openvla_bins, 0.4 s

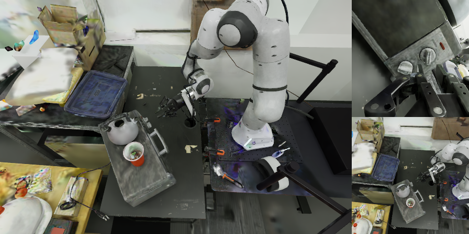R -96 -17 982, -85 52 -9, -44 -78 -45, 26. Camera 950, 0 -56 -83

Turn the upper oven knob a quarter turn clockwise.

128 128 128 128 129 128 77
